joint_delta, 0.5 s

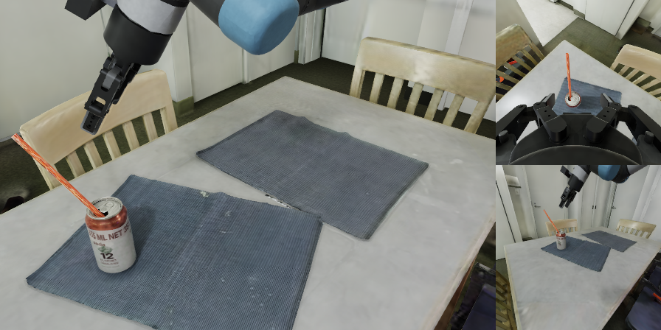R joints -180 -72 95 -139 -72 -33, 685 216 283, 42 31 -85, 61 -80 0, 85. Camera 174 501 556, 54 -64 -55, -76 -65 0

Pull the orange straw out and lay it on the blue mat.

R547575500414470554500
